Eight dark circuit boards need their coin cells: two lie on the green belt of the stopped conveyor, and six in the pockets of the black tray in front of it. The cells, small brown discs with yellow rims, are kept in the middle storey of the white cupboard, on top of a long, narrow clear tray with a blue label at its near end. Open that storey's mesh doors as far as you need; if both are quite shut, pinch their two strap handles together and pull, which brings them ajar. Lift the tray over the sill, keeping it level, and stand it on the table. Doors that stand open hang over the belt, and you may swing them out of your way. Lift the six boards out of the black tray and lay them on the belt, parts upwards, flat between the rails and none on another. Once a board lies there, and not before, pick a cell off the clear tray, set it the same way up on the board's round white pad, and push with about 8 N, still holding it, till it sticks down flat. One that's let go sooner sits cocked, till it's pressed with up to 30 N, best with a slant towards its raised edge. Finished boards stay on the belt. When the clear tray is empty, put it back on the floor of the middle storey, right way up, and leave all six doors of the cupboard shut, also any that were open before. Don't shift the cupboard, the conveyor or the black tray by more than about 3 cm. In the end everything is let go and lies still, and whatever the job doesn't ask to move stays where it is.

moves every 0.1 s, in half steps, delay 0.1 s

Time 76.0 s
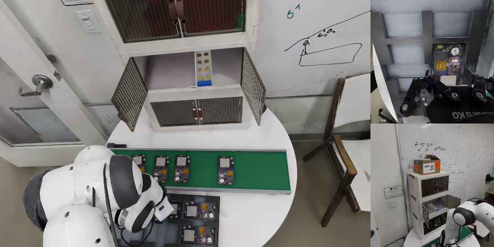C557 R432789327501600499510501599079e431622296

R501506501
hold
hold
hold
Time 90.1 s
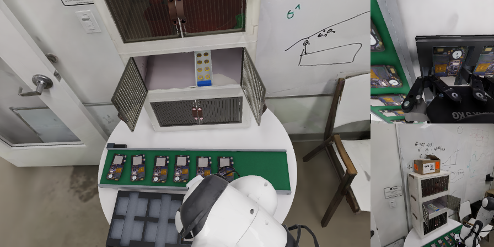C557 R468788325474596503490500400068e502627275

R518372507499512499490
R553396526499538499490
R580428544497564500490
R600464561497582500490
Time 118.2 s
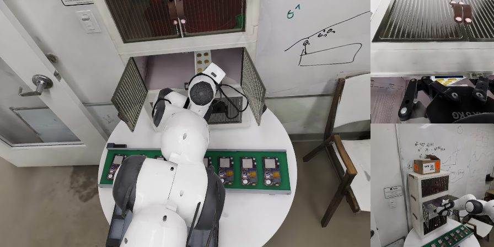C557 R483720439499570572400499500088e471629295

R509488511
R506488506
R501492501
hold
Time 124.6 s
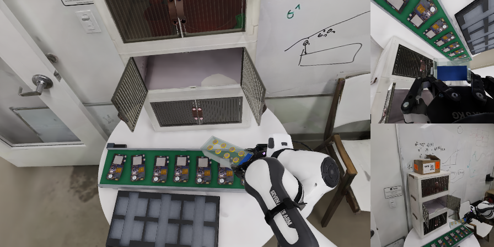C557 R510721349446571545433497426071e525625216

R581592451510466504490
R578594448510466504490
R575596445510466504490
R574598444509464506490
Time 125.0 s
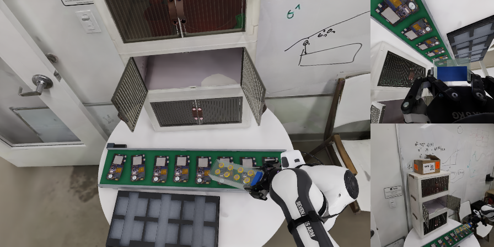C557 R518735336438570534450497414071e527635214

R571602441507464504490e505568547
R568606441507462504490e502564561
R566608441506460503490
R561606442504458504490
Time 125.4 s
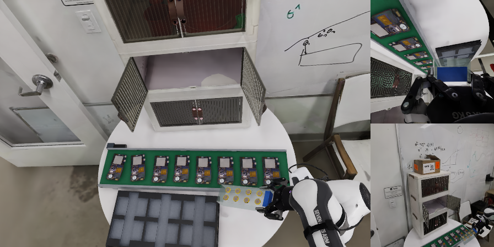C557 R525749322431569521469498405071e528642216

R556606454504464504490
R550610462504470504490
R538608481504480504490e489568584
R528606494504488504490e484566582
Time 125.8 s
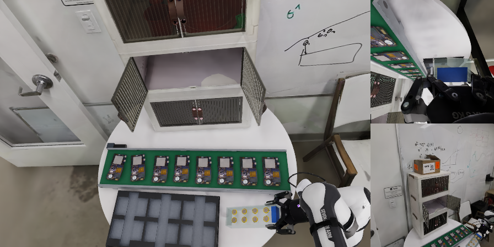C557 R530763311428569507488498401071e528648223

R520600508504496504490
R517592517504500504490
R514586520504502504490
R512584520504504504490e476562571
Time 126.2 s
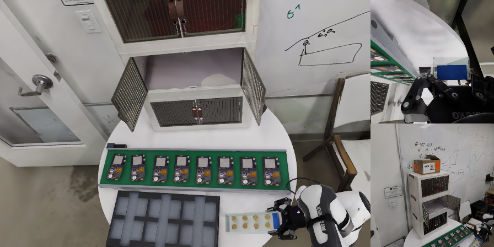C557 R532775309428570504493498400072e526654230

R510572518504504507490e477552567
R512562517504504504490
R516554521
R513548521
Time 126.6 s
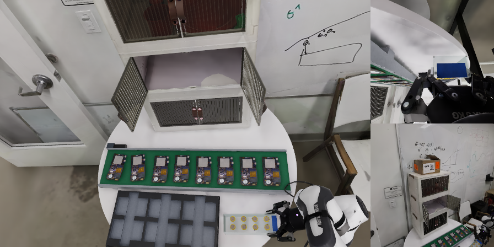C557 R532783309427568503493498400071e525659235

R512540520504506501490e481534543
R510534518504506501490e484528537
R510528518504504501490
R512522520
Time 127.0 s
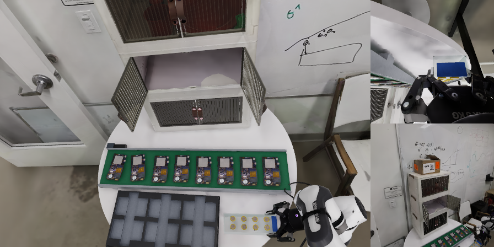C557 R532786309427568504493498400071e524661238

R510520518504504501490
R510518518504506501490
R510516515504504501490
R511514511
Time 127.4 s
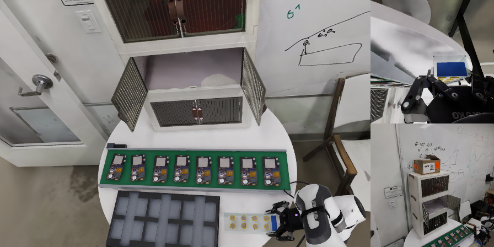C557 R532787310427568504493499400071e523661240

R513508507
R514504503
R510504498
R506504497
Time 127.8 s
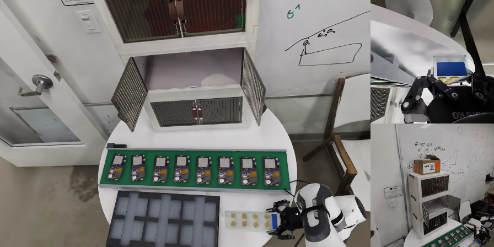C557 R533788312426567506492500400071e522663242

R501504496
R501504496
R501504496
R501504496
R501504496
R501504496
R500504497
R501504496
R501504496
R501504496
R500504497499500499516
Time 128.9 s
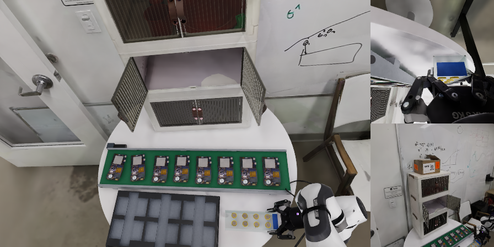C557 R533788312426567506492500400071e522664242

R501504496499500499516
R500504497499500499516
R500502497499500499510
R497496500
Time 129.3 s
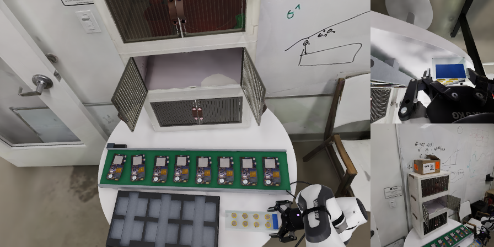C557 R534789311426567506491500400087e522664242

R499492501
R503474503
R506458503
R510438501e514436500
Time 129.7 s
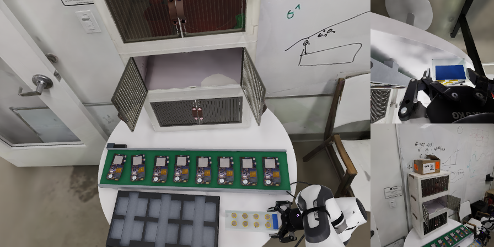C557 R534789311427568506491500400087e522664242

R513424498e516424498
R525406494494502500500
R539396488491504497500
R530396490473514491500
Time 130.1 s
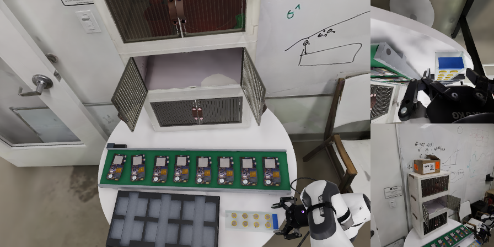C557 R538782313428569507491501400087e523658242

R515400493457526484500
R490414496446534478491
R473430499440540473491
R456444499437544470493
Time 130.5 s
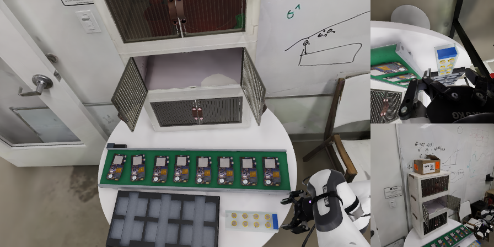C557 R544770315436576503478485404082e524646243

R446454498439546468500
R436462500443550464490
R432466501447552463490e446372562
R421476504455556460485
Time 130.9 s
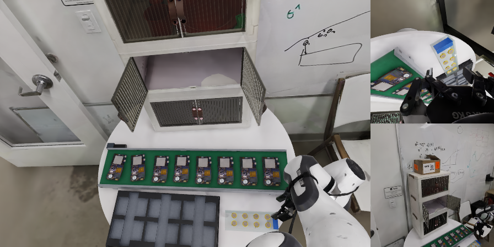C557 R538767320449586493454466418072e520632251

R410482507462558455494
R397494509472560454488
R388500506479560452494
R392504496485562455487
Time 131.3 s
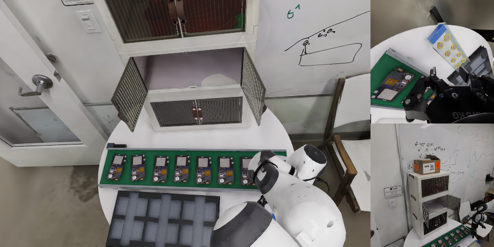C557 R526768327466594490427468439059e512621261

R399502486488562458492
R416498472492564462487
R429494459495564465494
R445492439499570469484
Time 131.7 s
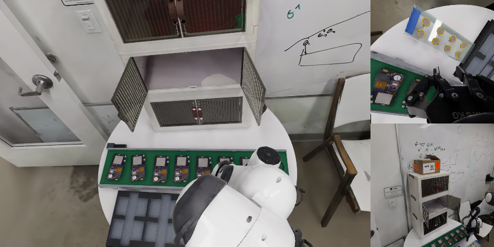C557 R511773330484599494408483464044e500614272

R455490423504576473489
R466504420504570479491
R473518424504560484500
R483522442501540490500
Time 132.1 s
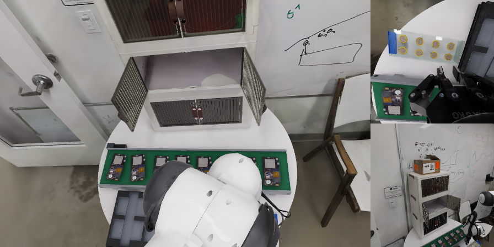C557 R505776323497600499400497494030e490611279

R492524462499526496500
R498518476499518499500
R503510483499514499500
R504504487499512499500
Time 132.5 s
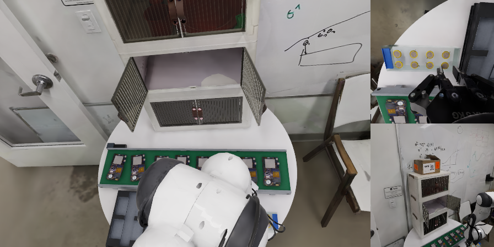C557 R503779319500600500400500504030e487613282

R503502489499510499500
R500502489500510500500
R500502489500510500500
R500502489499508501500
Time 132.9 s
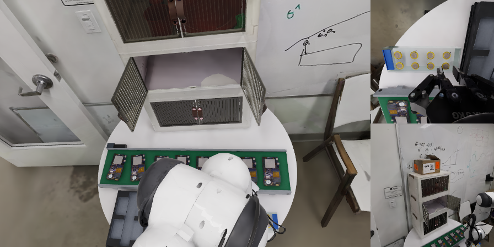C557 R503779319500600500400500506030e487613282

R497500489
R497498492
R498498493
R499498496
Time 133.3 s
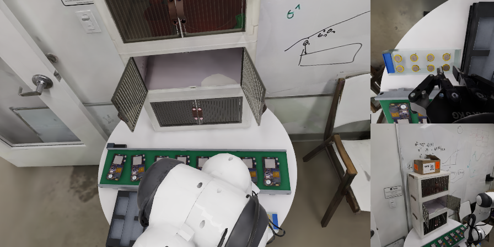C557 R503780318500600500400500509030e487613282

R500496497
hold
R500496500
R500496500
R500496500
R500496500
R500496500
R500496500
R499496501
R499496501
R497496500
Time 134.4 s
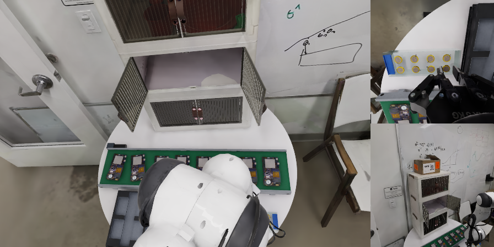C557 R504779317500600500400500509030e487613282

R497498500
hold
hold
hold
hold
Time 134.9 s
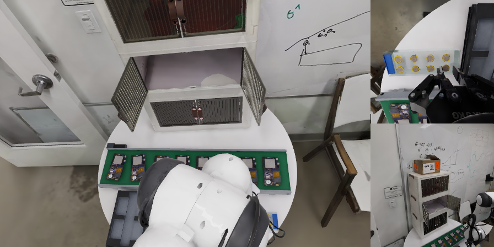C557 R503779317500600500400500509030e487613282

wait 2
R500506500
R503512500
R503520500
R503526500
R503526500
R503526503
R504522504
R504522507
R504520507
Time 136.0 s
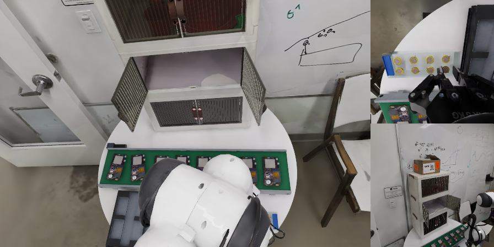C557 R503780317499600499400499509030e488614282

R504520507
R504520507
R504516507
R504510507
R504504504
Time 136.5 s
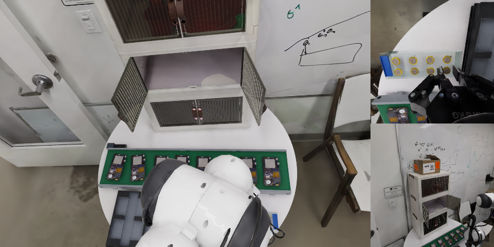C557 R503782317499600499400499509030e488615282

hold
hold
hold
hold
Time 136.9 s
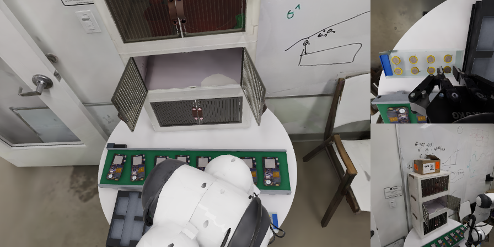C557 R504782318499600500400499509030e488616283

R500500500501500499470
R500502500501500499470
R500502497499500499473
R499502496499500499481
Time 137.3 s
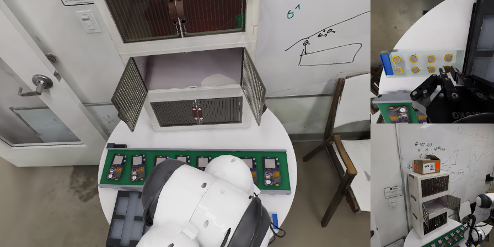C557 R504782318500600500400500509020e488616283

R499502496499500499481
R499502496499500499481
R504462501499492499490
R510424507499484499490
R533418526499456499490
R556416543497430500490
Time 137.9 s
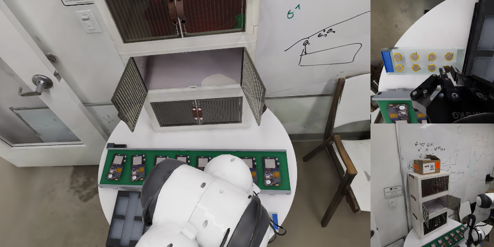C557 R505781319500600501400500504020e488615282

R574430553496412501490
R587448559496406501490
R593464562499402501490
R592474566499400501490
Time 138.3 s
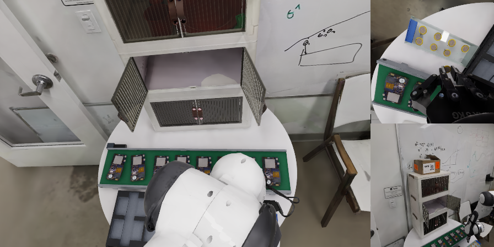C557 R514773327501600500407501462020e492611278

R589484569499400501490
R589490575499400501490
R590494576499400501490
R592494578499398501490
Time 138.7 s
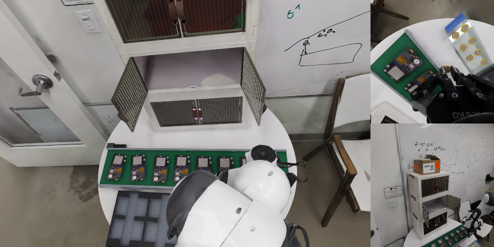C557 R526771336500600500438500421020e499615273

R589506575500406500490
R586516569500414500490
R563528550499442499490
R542534532499466499490
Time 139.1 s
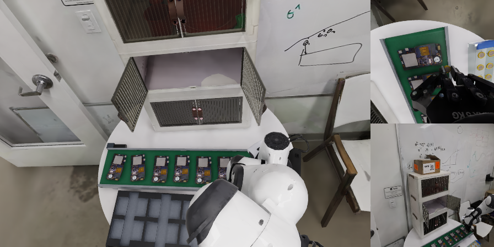C557 R537772346499600500480500402020e505624271

R526524519499484499490
R517508511499492499490
R517494508
R516484507
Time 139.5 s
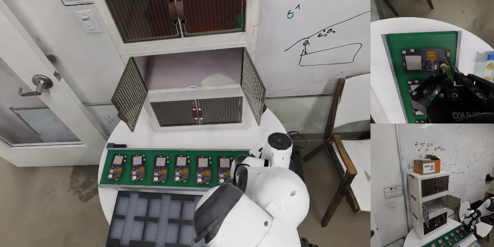C557 R539778348499600501490501401020e506632272

R513482504
R513482504
R511484503
R508488500
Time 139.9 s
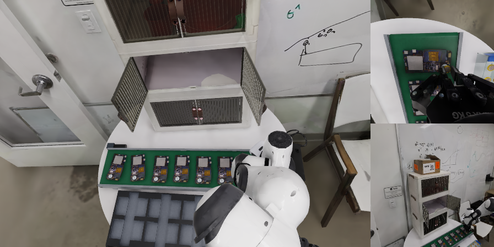C557 R540777349500600500491500400020e507632272

R506492497
R501496496
R497498497
R496498499
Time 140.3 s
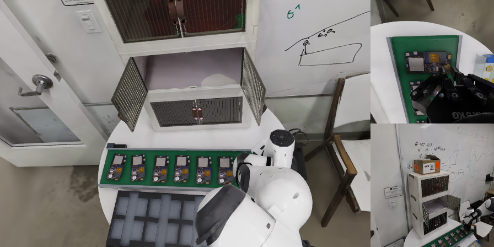C557 R541776349500600500491500400020e507632271

R496498499
R496498499
R497498497
R497498497
hold
R497498497
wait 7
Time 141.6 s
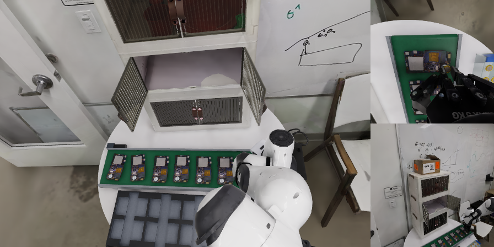C557 R541776349500600500491500400020e507632271

hold
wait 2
R499512501500504500490
R496522501500506500490
R496530501
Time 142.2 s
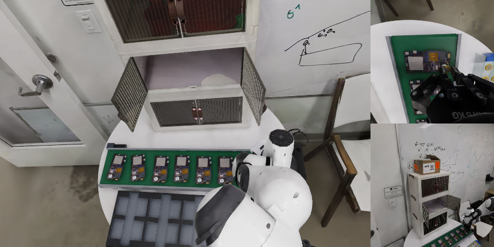C557 R540775349500600500490500400020e507631271

R497536503
R500536506
R503534508
R506530511
